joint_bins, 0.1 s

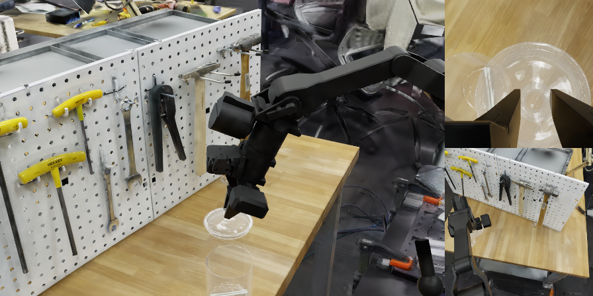R joints 36 127 108 -47 0 0, 425 308 164, 32 24 -92, 59 -81 -1, 17. Camera 13 972 731, 47 -73 -49, -84 -54 0

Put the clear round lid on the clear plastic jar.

130 128 127 129 128 128 0
